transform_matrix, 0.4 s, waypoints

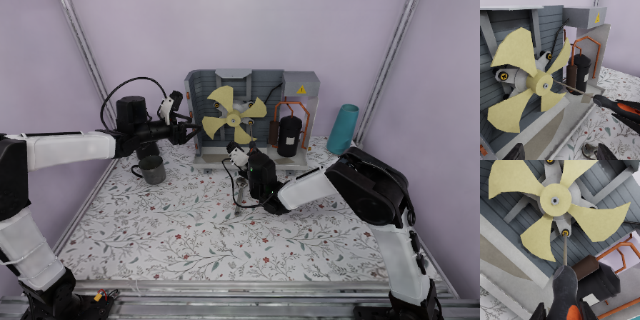R 445 -52 175, 99 10 -4, 10 -65 75, 28. L 455 142 278, 62 -76 -19, -77 -63 0, 60. Camera -176 -38 661, 77 4 -64, 4 -100 -1
right matrix: -0.051 0.100 0.994 0.445 0.754 -0.649 0.104 -0.052 0.655 0.754 -0.042 0.175; gripper: 0.028
left matrix: 0.119 -0.773 0.624 0.455 -0.146 -0.635 -0.759 0.142 0.982 0.000 -0.189 0.278; gripper: 0.060

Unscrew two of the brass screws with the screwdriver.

right matrix: -0.091 0.128 0.988 0.435 0.989 0.125 0.075 -0.049 -0.114 0.984 -0.138 0.171; gripper: 0.000
left matrix: 0.119 -0.774 0.622 0.455 -0.146 -0.633 -0.760 0.142 0.982 0.000 -0.188 0.278
